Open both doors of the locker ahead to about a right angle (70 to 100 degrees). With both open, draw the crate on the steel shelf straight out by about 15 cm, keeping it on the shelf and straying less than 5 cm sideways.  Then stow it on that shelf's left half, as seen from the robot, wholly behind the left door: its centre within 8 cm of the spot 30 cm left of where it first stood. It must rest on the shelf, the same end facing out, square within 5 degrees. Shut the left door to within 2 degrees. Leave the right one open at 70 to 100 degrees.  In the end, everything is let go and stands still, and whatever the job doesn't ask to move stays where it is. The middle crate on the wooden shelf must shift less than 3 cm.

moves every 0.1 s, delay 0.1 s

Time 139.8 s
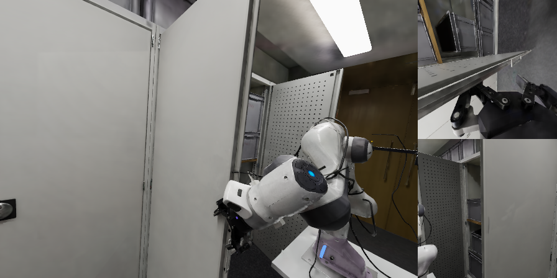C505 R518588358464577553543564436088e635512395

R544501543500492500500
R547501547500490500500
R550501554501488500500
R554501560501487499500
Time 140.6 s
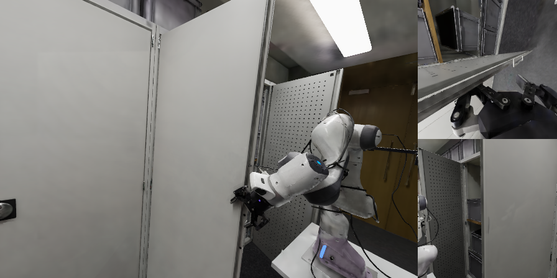C505 R537588382454577545555564446088e663498412

R560501586499483500500
R558502585499483500500
R554502583498482500500e591513533
R551502580498482500500e585518529
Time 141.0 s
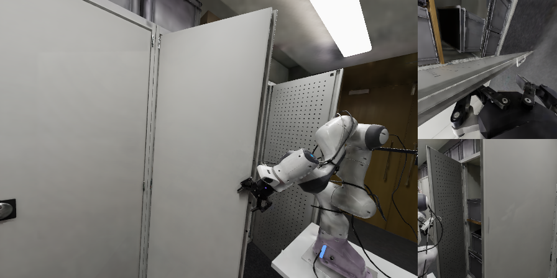C505 R549588407449576539562564455088e684496423

R546502578498483500500
R541502576498483501500
R535502575498485501500
R530503573497486501500
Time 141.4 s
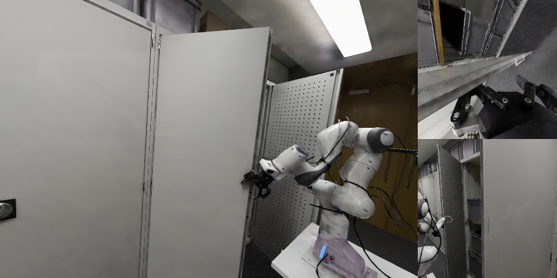C505 R559588433445577531569564465088e703500430

R524503573497491501500
R518502572498495502500
R511502573498499502500
R505503573498501502500
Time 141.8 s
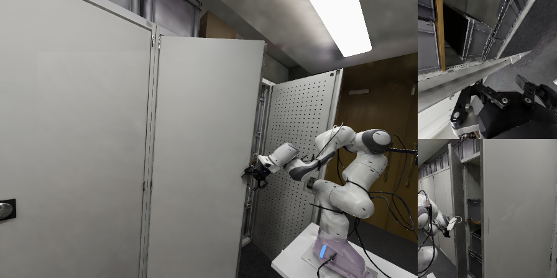C505 R566588457443578527571563469088e711504435

R498502576499502502500
R491502579499502501500
R485503578500502500500
R481504577500503500500
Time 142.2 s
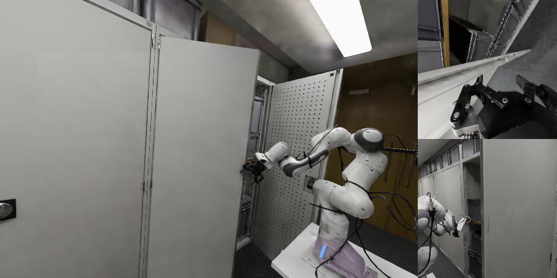C505 R568587480443577528569564466088e710505438

R476503572
R474504567499503500500
R472504561
R472503557500503500500
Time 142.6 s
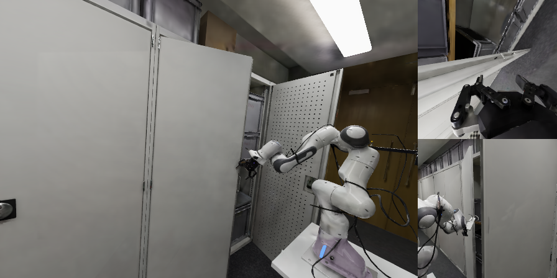C505 R564588501444577530568564463088e701503445

R473502553
R474501551501503500500
R475501547
R477500544501502501500
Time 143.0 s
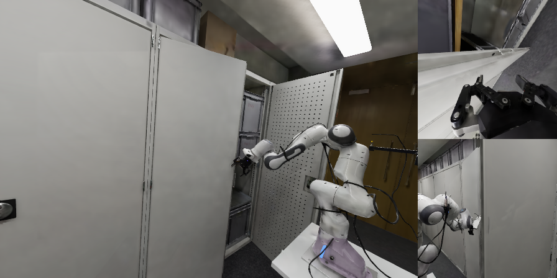C505 R558588516445578531567563461088e690502450

R477500542501502501500
R478500540500503501500
R480500537
R481499534
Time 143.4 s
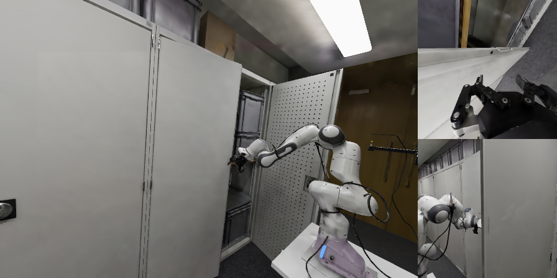C505 R552588527445577532566563460088e682503455

R483500531500502500500e477506513
R484502528e479508514
R484503526
R485504525499502499500
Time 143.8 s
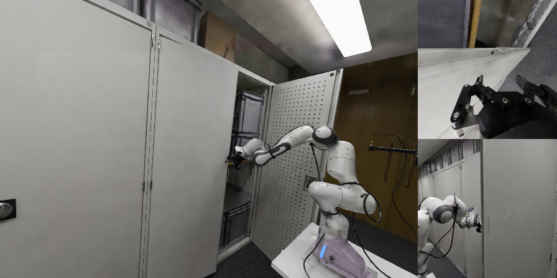C505 R548587536445576535565565460088e676505459

R485505523
R485506521497501500500
R485507520497501500500
R485508520496501500500
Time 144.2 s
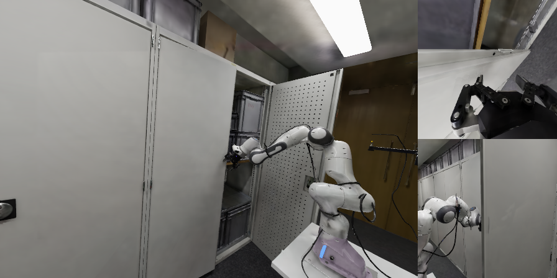C505 R544586542447576537565565460088e672507462

R486509519497501500500
R486509519497501500500
R486510518
R486510518
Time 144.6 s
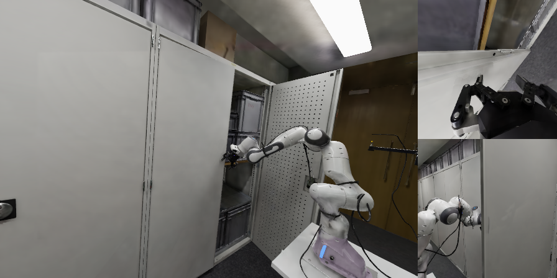C505 R541586547447576537564565458088e670509465

R487510516
R487510515
R490510511
R493510508
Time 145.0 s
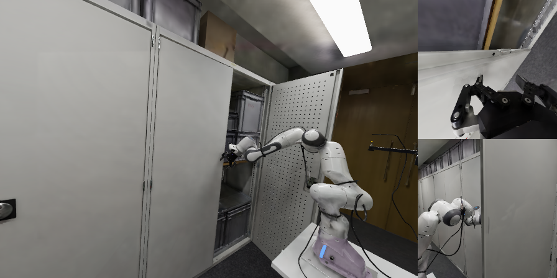C505 R539586550447576537564564458088e668512469

R495510505
R496510504
R497510503
R497510503
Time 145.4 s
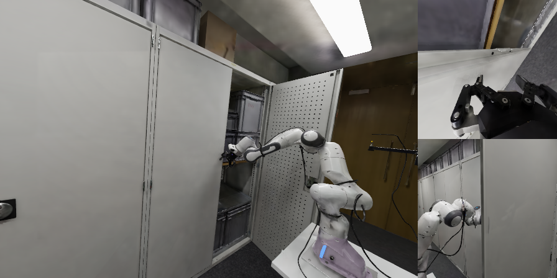C505 R538586551447576536564564458088e668513470

R497509503
R497506502
R498503502
hold
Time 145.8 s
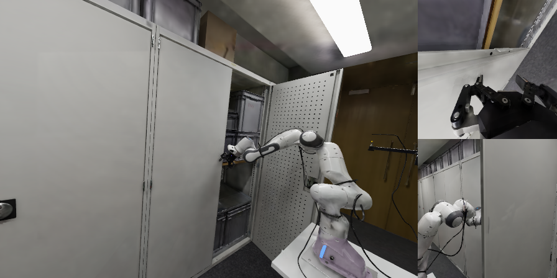C505 R537589552447577535564563457088e667514471

hold
R501498500
R501498499
R501499499
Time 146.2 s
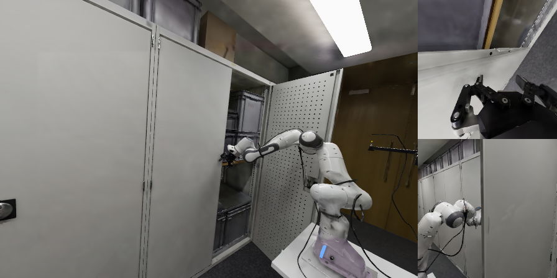C505 R537589552447577535564564457088e667514472

R501499499
R501499499
R501499499
R501499499
hold
R507498494
R512497489
R525495478
R538495468
R543496465
R543499465
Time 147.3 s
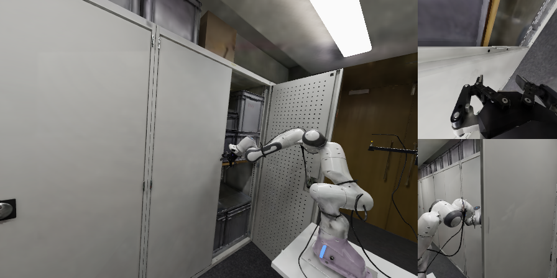C505 R540586548446577534564564457088e671512469

R536503472
R528506478
R519507486
R512506491
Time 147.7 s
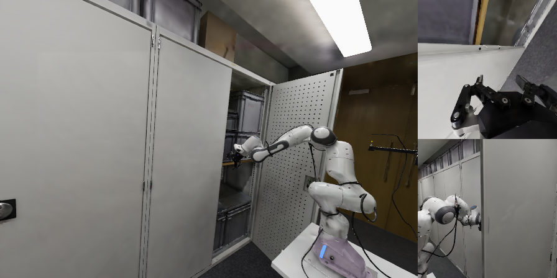C505 R549584541447578535565563457088e676506461

R508505494
R506504496
R505503497
R503502499
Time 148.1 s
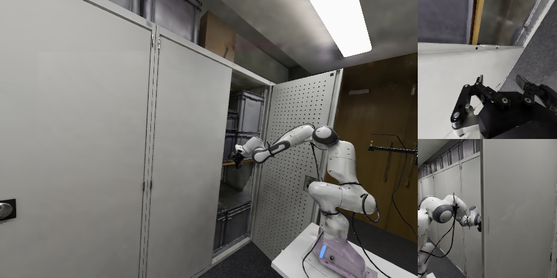C505 R551586539447577535564563457088e677505458

hold
hold
hold
hold
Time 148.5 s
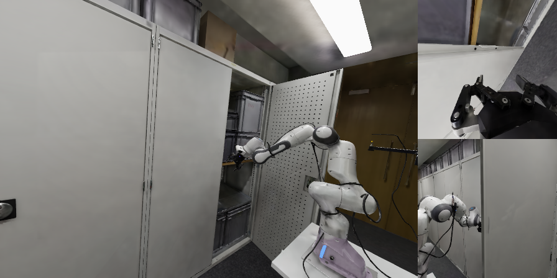C505 R551586539447577535564563457088e676504457

hold
hold
hold
hold
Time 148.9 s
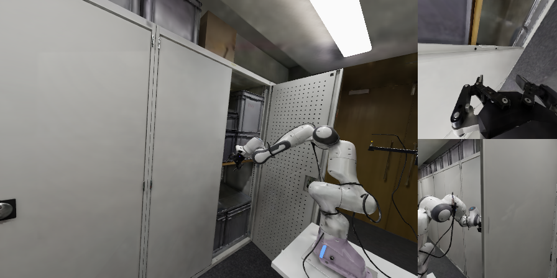C505 R551586539447577536564564457088e676504457

hold
hold
hold
hold
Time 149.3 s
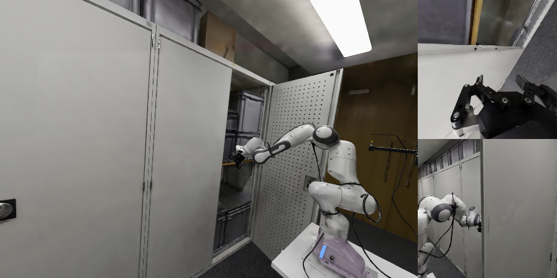C505 R551586539447577536564564457088e676504457

hold
hold
hold
hold
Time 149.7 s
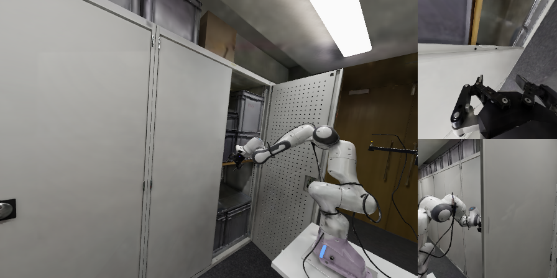C505 R551586539447577536564564457088e676504457

done
